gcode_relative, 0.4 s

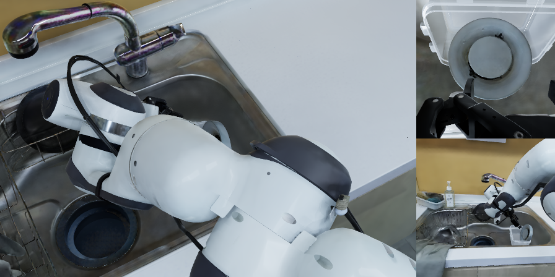R 688 44 247, -7 -70 -71, 98 -17 7, 87. Camera 91 341 1153, 50 -30 -81, -51 -86 0

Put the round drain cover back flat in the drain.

G91 G1 X-0.4 Y-0.7 Z-6.4 A-0.4 B0.2 C-0.5 S88.2
